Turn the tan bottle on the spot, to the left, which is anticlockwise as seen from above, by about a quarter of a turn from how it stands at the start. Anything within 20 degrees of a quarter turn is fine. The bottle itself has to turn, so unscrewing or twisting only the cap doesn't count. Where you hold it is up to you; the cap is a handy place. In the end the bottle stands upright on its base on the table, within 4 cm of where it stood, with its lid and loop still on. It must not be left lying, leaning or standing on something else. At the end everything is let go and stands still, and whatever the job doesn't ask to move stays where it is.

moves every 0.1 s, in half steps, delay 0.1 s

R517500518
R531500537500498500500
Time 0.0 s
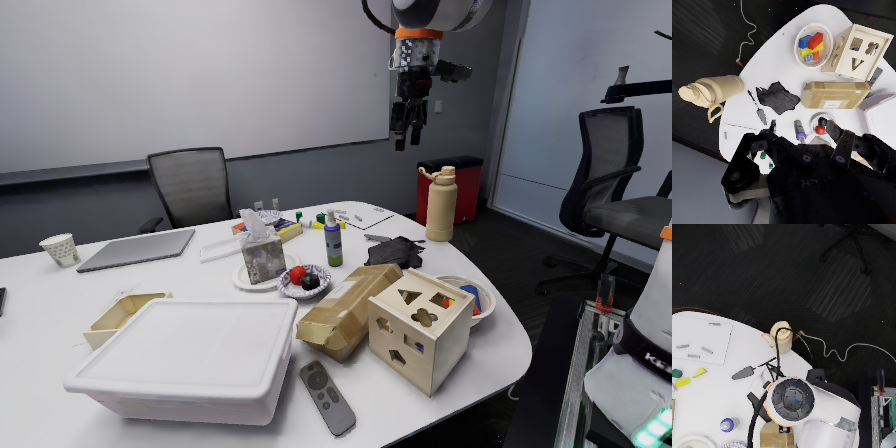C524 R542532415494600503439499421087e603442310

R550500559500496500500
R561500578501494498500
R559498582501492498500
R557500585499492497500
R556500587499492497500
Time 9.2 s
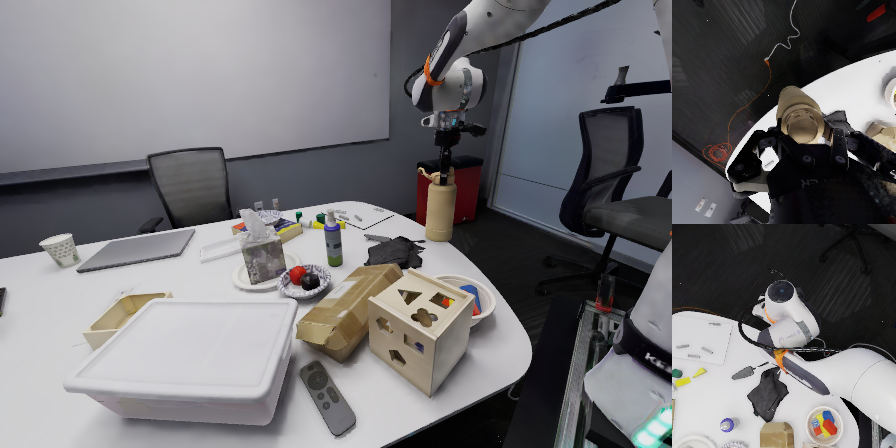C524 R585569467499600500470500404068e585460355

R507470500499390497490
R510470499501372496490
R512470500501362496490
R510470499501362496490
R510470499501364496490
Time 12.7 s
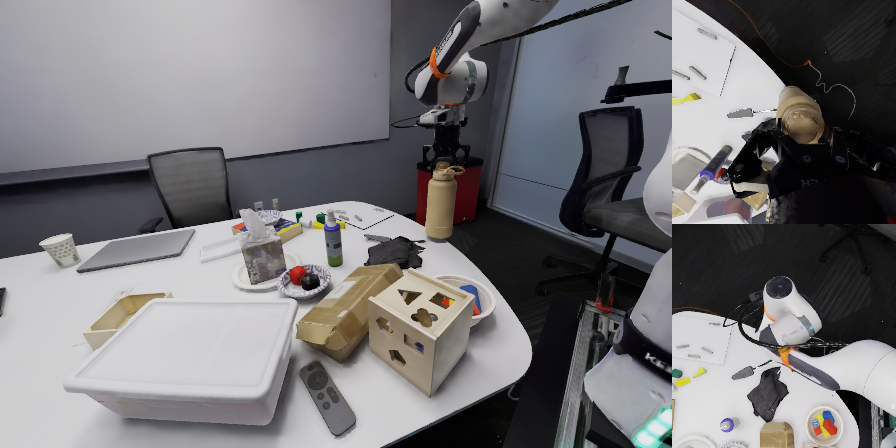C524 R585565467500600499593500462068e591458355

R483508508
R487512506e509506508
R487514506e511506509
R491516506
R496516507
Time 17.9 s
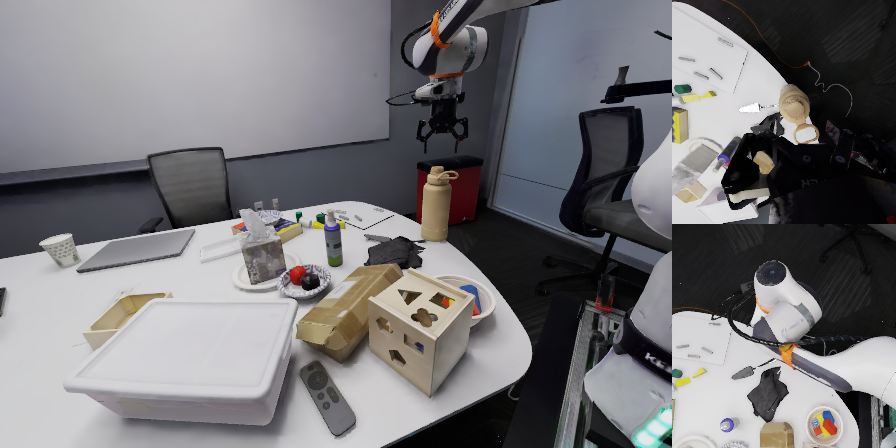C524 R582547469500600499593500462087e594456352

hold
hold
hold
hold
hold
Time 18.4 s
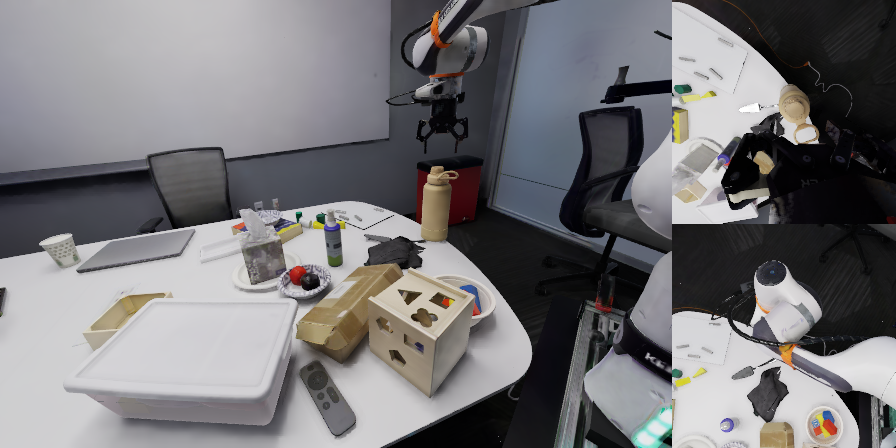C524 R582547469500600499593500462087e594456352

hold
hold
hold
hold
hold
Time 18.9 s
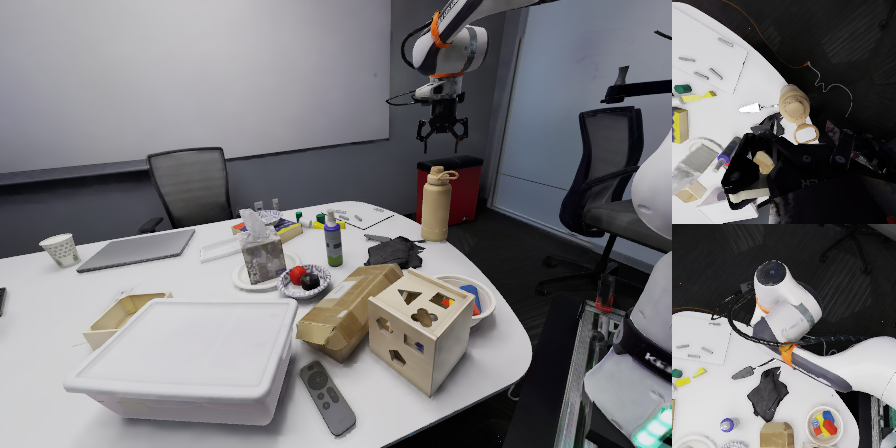C524 R582547469500600499593500462087e594456352

done
